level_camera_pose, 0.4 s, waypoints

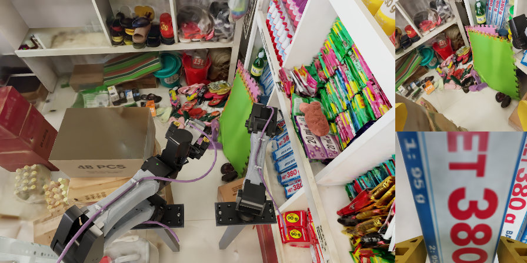R 427 1062 701, 90 40 19, 20 2 -98, 57. L -28 721 445, 26 44 86, 87 28 -41, 92. Camera 870, -1 85 53, 100 1 0
R607766425590540519520502402057 L493680361526544586587528459092

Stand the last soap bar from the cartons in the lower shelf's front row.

R608763424593534516516505401016 L493680361526544586587528459093
